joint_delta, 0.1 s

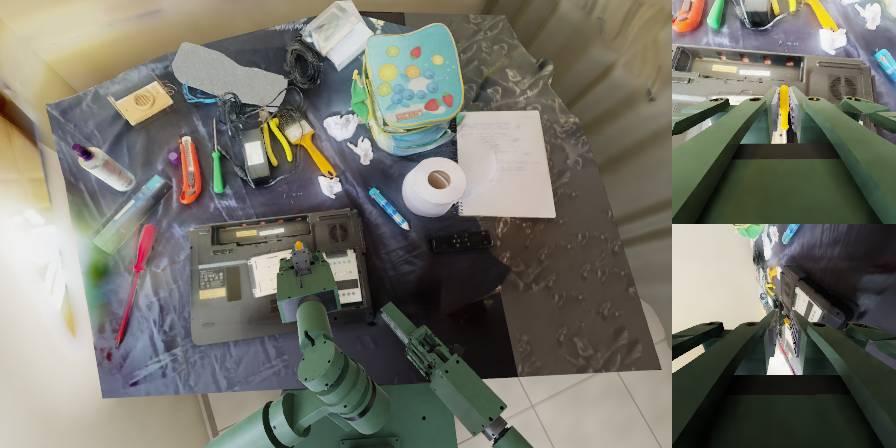R joints 120 -81 6 104 -27 -58 -15, 439 12 138, 75 54 -38, -39 -10 -91, 14. L joints -112 -106 144 -86 24 96 -61, 578 178 68, 57 11 -81, 19 -98 0, 11. Camera 424 139 785, 28 -5 -96, -4 -100 4

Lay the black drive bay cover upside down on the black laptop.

R500500500500500500500502 L500500500500500500500496
